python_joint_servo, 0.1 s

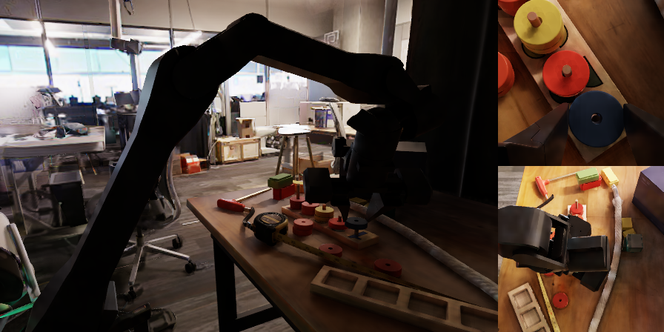R joints -8 120 106 -62 -25 -57, 462 6 46, 27 38 -88, 79 -61 -1, 33. Camera 26 -325 249, 54 82 -21, 83 -55 -2
arm.servo_j([-0.141, 2.094, 1.847, -1.086, -0.428, -1.002])
arm.gripper.move(0.033)

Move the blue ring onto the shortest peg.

arm.servo_j([-0.141, 2.077, 1.818, -1.059, -0.420, -0.966])
arm.gripper.move(0.030)
